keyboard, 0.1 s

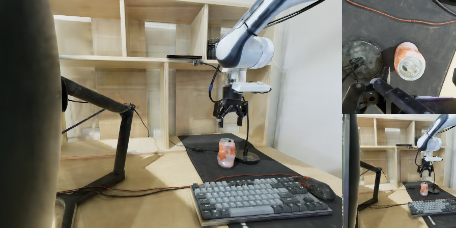R 243 153 598, 1 100 -1, -95 1 -31, 88. Camera 340, 0 16 99, 100 0 0

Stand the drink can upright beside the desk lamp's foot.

> r1 s1 x1
